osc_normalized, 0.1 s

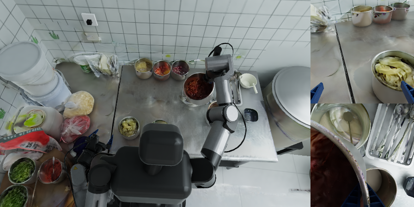R 567 -346 348, 24 -15 -96, 26 -94 21, 5. L 239 319 203, 92 -26 -30, -28 -96 -2, 101. Camera -102 -18 1311, 46 2 -89, 5 -100 0

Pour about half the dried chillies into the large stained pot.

[0.003, -0.148, 0.011, -0.083, -0.020, 0.071, 1.00, 0.000, 0.000, 0.000, 0.000, 0.000, 0.000, -1.00]
